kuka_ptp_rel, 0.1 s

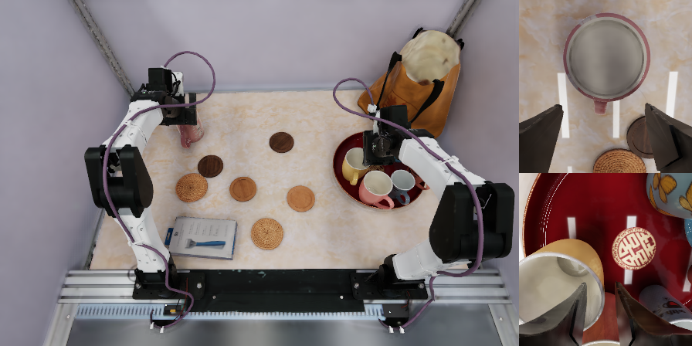R joints 2 90 62 -32 2 1, 356 -297 91, 49 -1 -87, -1 -100 0, 30. L joints 0 113 96 -35 -1 1, 500 312 130, 61 3 -79, 0 -100 -3, 86. Camera -107 17 855, 49 4 -87, 1 -100 -4

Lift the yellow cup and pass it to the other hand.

R: PTP_REL {A1 -0.02, A2 -0.05, A3 -0.06, A4 0.07, A5 -0.04, A6 0.00}
R: GRIP(26.3)
L: PTP_REL {A1 0.00, A2 -0.27, A3 0.10, A4 -0.34, A5 0.00, A6 0.00}
L: GRIP(87.2)
